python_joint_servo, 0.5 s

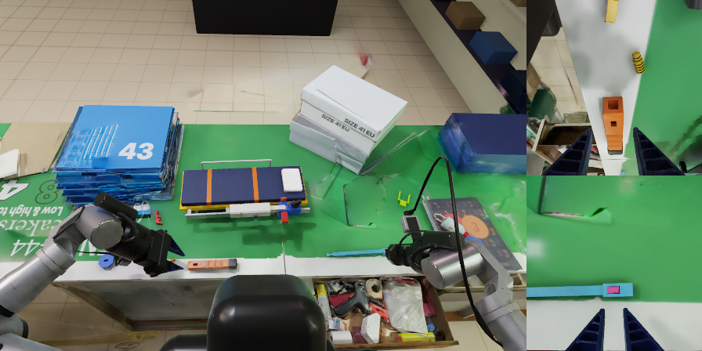R joints 57 -90 -63 -123 -91 58 -72, 336 -445 61, 51 1 -86, 3 -100 1, 18. L joints -44 88 -29 -114 116 73 -37, 322 191 53, 1 -47 -88, 100 1 1, 38. Camera -5 -1 922, 59 -6 -81, -4 -100 4
right.servo_j([0.990, -1.568, -1.107, -2.154, -1.587, 1.005, -1.250])
right.gripper.move(0.018)
left.servo_j([-0.773, 1.543, -0.502, -1.995, 2.026, 1.269, -0.651])
left.gripper.move(0.038)

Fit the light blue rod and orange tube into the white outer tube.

right.gripper.move(0.017)
left.servo_j([-0.766, 1.498, -0.540, -2.013, 1.962, 1.231, -0.685])
left.gripper.move(0.039)
